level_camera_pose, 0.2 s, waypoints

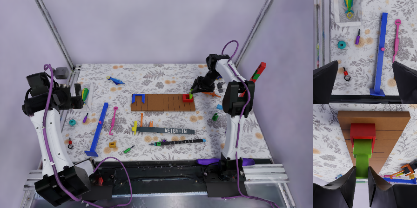R 233 799 649, -27 96 -1, 1 -1 -100, 19. L -353 636 447, -2 68 73, 100 0 4, 88. Camera 899, 2 82 57, 100 -2 0
R558700412473596499501499400019 L412659362498568573600500504088

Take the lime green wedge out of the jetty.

R564692411472596500501500400000
